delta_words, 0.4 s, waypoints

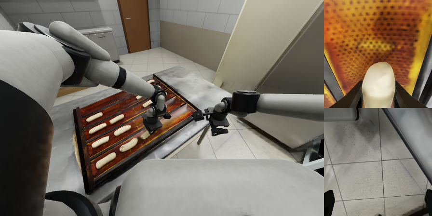R 250 446 297, 2 100 3, 1 -3 100, 89. L -64 496 300, -17 98 -11, 54 0 -84, 29. Base. Camera 568, 0 72 69, 100 0 0

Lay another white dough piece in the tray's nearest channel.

R tipaway 0 L right 1 near 1 ccw 1 open 28 B500500500
